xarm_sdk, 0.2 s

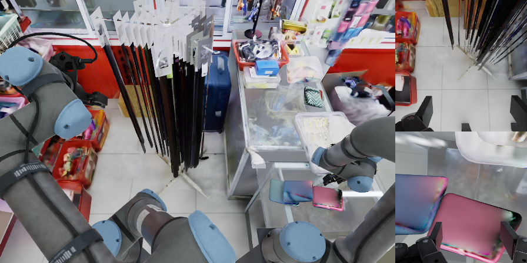R 317 -659 102, 1 4 -100, 13 -99 -4, 67. L 371 365 614, 45 -2 -89, 0 -100 2, 87. Camera -134 36 1196, 57 -2 -82, -1 -100 2
right.set_servo_cartesian([317.3, -658.7, 102.4, -177.9, -0.9, 7.7])
right.set_gripper_position(653)
left.set_servo_cartesian([370.8, 365.1, 614.0, 178.8, -26.8, 0.7])
left.set_gripper_position(844)

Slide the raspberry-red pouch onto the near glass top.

right.set_servo_cartesian([325.1, -674.0, 111.3, -179.8, 0.0, -5.5])
right.set_gripper_position(655)
